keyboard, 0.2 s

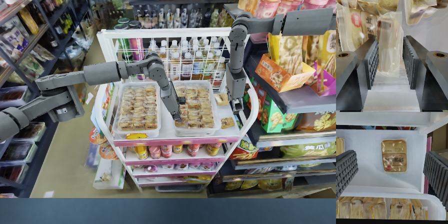R 282 531 453, 26 96 1, 4 0 -100, 67. L 51 595 441, 31 95 2, 3 1 -100, 24. Base. Head 0 52. Camera 666, 0 79 62, 100 0 0

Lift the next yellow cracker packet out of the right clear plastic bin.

R> r3 s1 z2 L> d3 f2 s5 k1 x10
